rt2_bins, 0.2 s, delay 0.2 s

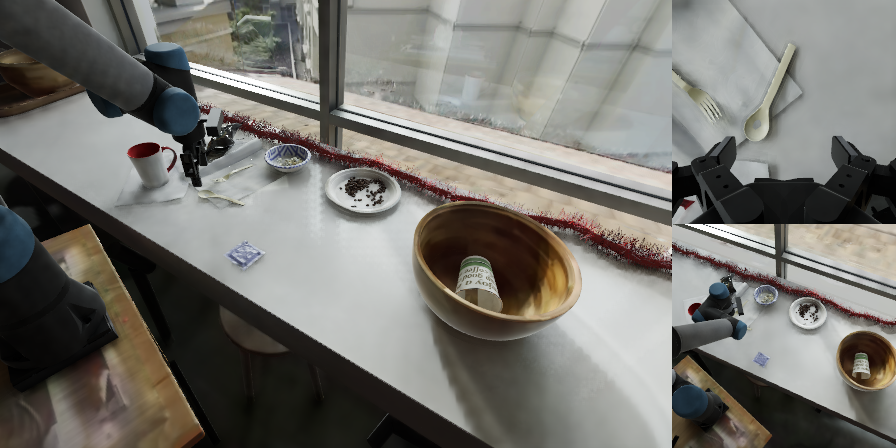R 380 223 107, 0 5 -100, -58 -82 -4, 85. Camera 145 -541 589, 51 54 -67, 74 -67 2

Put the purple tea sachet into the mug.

0 121 99 122 125 128 86 0
